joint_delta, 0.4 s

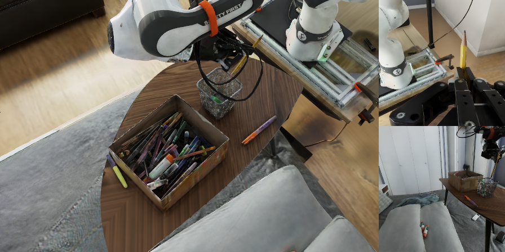R joints 28 34 -53 -75 39 30 13, 422 54 243, -81 45 -37, 48 88 -1, 7. Camera 961 436 1075, -31 -34 -89, -75 66 1

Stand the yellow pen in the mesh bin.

R476549515501501534463493
